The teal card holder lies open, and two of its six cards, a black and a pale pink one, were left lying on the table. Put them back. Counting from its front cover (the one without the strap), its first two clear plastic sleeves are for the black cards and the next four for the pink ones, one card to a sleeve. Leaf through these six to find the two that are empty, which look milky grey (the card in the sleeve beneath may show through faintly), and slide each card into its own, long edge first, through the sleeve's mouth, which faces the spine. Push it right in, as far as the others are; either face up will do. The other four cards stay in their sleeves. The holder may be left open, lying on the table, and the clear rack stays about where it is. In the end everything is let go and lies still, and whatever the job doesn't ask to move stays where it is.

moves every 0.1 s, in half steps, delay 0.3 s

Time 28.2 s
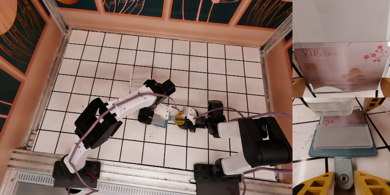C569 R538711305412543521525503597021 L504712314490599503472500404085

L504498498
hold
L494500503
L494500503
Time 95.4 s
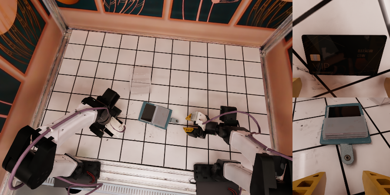C569 R547704298418551526532503595041 L458712299501600503443503418093

L500510498
L500504500
hold
hold
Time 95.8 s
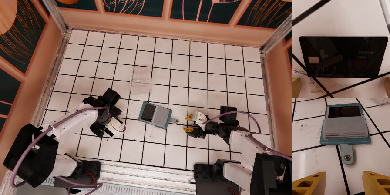C569 R547704298418551526532503595041 L458713299501600501443502418093

hold
L500504500
L502506500
L502510500
L500512500
L500510498
L500508496
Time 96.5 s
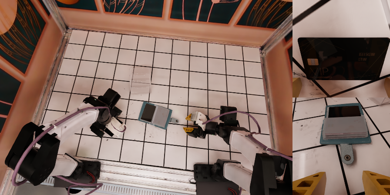C569 R547704298418551526532503595041 L458714299501600501443501418093

L498506496
L498506496
L498506496
L498506496
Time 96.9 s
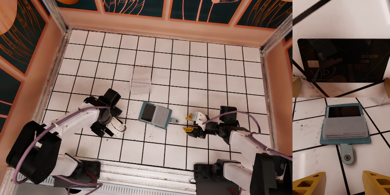C569 R547704298418551526532503595041 L458715300501600501443501418093

L498506496
L498506496
L498506496500502500495
L498506496500502500495
L500506498500502500495
L500504500502500500495
L500504500502500500495
L500504500502500500495
L500504500502500500495
